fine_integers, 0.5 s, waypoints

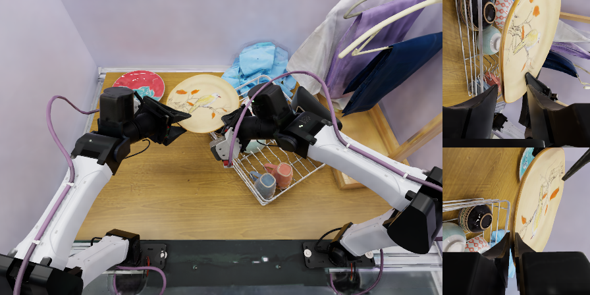R 314 28 252, 34 76 -56, 38 43 82, 6. L 301 141 270, 68 -53 -51, 39 -32 86, 42. Camera -111 42 853, 49 -1 -87, -1 -100 0
31401,2812,25241,7832,25519,14111,557,30095,14060,26981,19408,9338,5526,4184

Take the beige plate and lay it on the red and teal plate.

31388,2884,25195,7791,25591,14131,0,30292,14104,25621,19514,9597,5445,4169
